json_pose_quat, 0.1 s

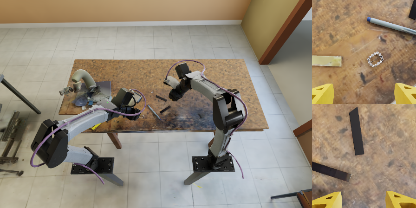R 374 -123 97, 23 32 -92, 81 -59 0, 37. L 266 105 113, 43 -31 -85, -58 -82 1, 54. Camera -182 -5 947, 50 -1 -86, -2 -100 1
{"right": {"position": [0.374, -0.123, 0.097], "rotation": [0.091, -0.874, -0.444, -0.176], "gripper": 0.037}, "left": {"position": [0.266, 0.105, 0.113], "rotation": [0.087, 0.916, -0.291, 0.264], "gripper": 0.054}}

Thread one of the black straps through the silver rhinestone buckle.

{"right": {"position": [0.388, -0.091, 0.069], "rotation": [0.112, -0.836, -0.506, -0.178], "gripper": 0.035}, "left": {"position": [0.268, 0.083, 0.076], "rotation": [0.100, 0.899, -0.325, 0.275], "gripper": 0.052}}
